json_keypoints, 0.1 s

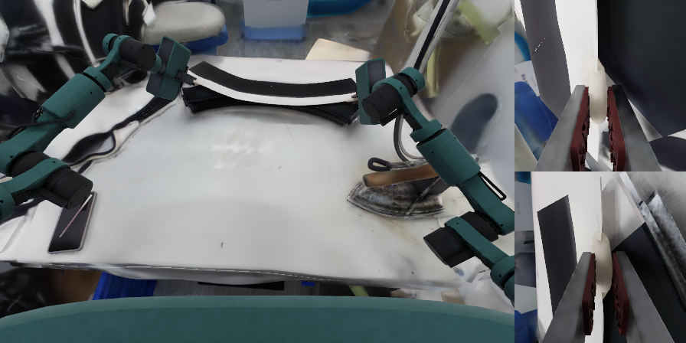R 740 -287 94, 67 -1 -74, -74 -15 -66, 9. L 834 224 98, 58 -32 -75, -62 43 -66, 9. Base. Head 0 58. Camera 162 0 607, 53 2 -85, 0 -100 -2
{"right": {"points": [659.8, -285.9, 183.1, 750.6, -285.3, 103.3, 729.5, -289.7, 84.4]}, "left": {"points": [764.5, 262.1, 187.8, 825.6, 230.1, 88.6, 843.2, 217.8, 107.5]}, "base": [0.0, 0.0, 0.000], "head": [0.000, 1.014]}

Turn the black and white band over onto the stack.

{"right": {"points": [659.6, -285.9, 183.0, 747.3, -285.9, 100.5, 732.6, -289.0, 87.3]}, "left": {"points": [764.5, 261.9, 187.6, 828.2, 228.0, 91.2, 840.5, 219.4, 104.4]}, "base": [0.1, 0.0, 0.000], "head": [0.000, 1.012]}
